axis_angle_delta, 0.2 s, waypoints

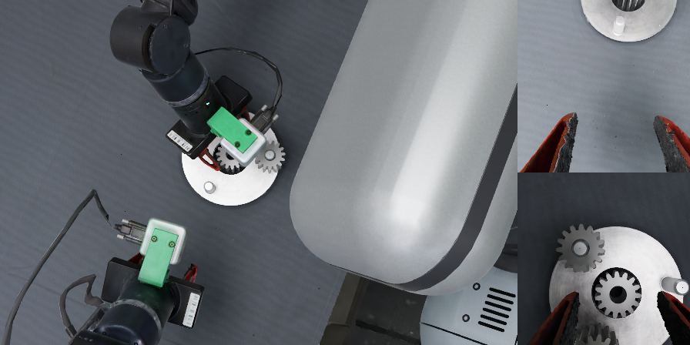R 291 -43 59, -43 17 -89, 36 93 0, 51. L 303 131 110, 4 -47 -88, -100 -7 0, 51. Camera 189 119 960, 6 -16 -99, -93 -36 0

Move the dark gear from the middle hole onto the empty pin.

right position: 0.2 0.2 -1.1; rotation: 0.14 0.97 0.22 0.1; gripper: 5.0
left position: 0.0 0.0 0.0; rotation: 0.50 -0.56 0.65 0.1; gripper: 5.1
